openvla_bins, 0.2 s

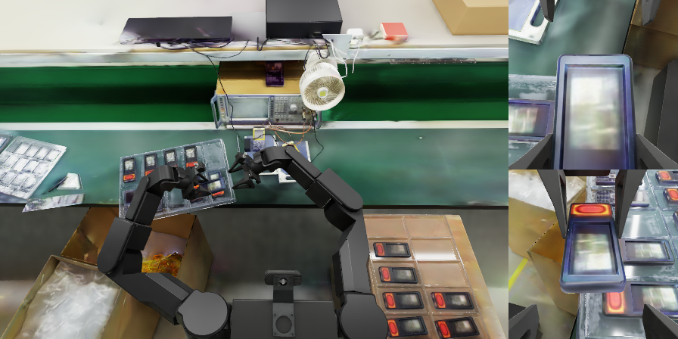R -77 35 1140, -84 45 30, -24 -80 55, 70. L -175 65 1143, 71 24 66, 26 78 -56, 53. Camera 1860, -3 -56 -83

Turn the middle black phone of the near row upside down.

128 128 128 128 128 128 179 137 127 127 130 130 133 106
